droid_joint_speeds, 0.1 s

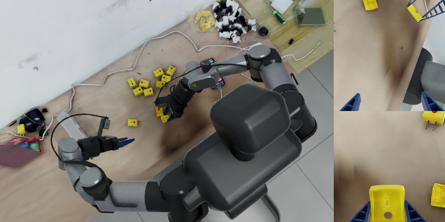R joints -56 -40 69 -94 94 -49 71, 287 60 97, -15 61 -78, 93 -18 -32, 33. L joints -52 63 -80 -46 -25 -87 -23, 296 269 135, -21 -80 -56, -50 -40 77, 60. Camera 78 207 1336, 19 -13 -97, -57 -82 0

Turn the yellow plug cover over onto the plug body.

[0.27, -0.10, -0.22, 0.08, -0.33, -0.03, -0.68, 0.79, 0.04, 0.02, 0.03, -0.16, 0.04, 0.07, -0.01, 0.39]
